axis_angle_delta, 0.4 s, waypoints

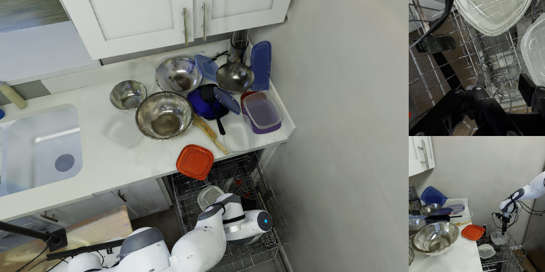R 554 65 -100, -23 23 -95, 85 -43 -31, 44. Camera 360 -75 1187, 19 42 -89, 92 -38 1

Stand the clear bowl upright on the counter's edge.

position: 3.8 -2.0 -2.2; rotation: -0.31 -0.18 0.93 26.4; gripper: 4.5
